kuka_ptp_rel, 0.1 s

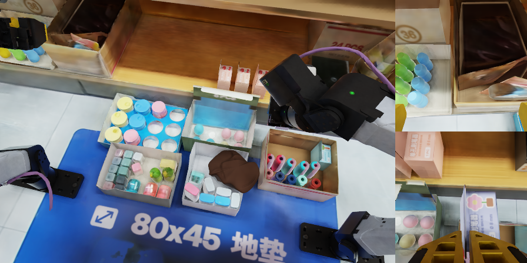R joints 56 78 71 -59 29 45, 237 -191 206, 60 3 -80, 7 -100 2, 2. L joints 18 52 64 -49 14 10, 272 445 298, 82 0 -58, 0 -100 0, 93. Camera -125 -59 703, 46 10 -88, 21 -98 0

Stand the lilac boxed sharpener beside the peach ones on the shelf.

R: PTP_REL {A1 0.01, A2 0.64, A3 0.58, A4 -0.06, A5 -0.07, A6 0.02}
R: GRIP(0.3)
